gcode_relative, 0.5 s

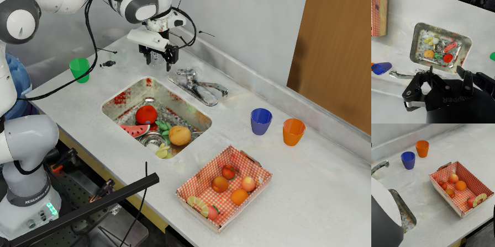R 568 2 209, -7 -2 -100, -27 96 0, 75. Camera -265 -872 1288, 49 44 -75, 67 -74 0

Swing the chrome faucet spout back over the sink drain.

G91 G1 X71.9 Y-117.9 Z-0.8 A2.4 B-3.1 C31.4 S75.1
